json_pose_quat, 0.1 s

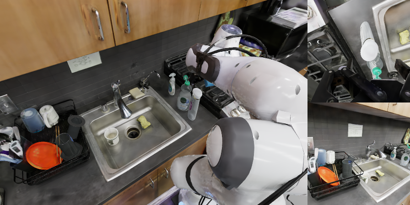R 336 -287 400, 24 -8 -97, 36 93 1, 89. Camera -93 278 972, 58 -37 -72, -54 -84 0
{"arm": {"position": [0.336, -0.287, 0.400], "rotation": [0.127, 0.183, 0.975, -0.019], "gripper": 0.089}}

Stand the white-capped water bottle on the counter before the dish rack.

{"arm": {"position": [0.336, -0.293, 0.402], "rotation": [0.117, 0.184, 0.975, -0.027]}}
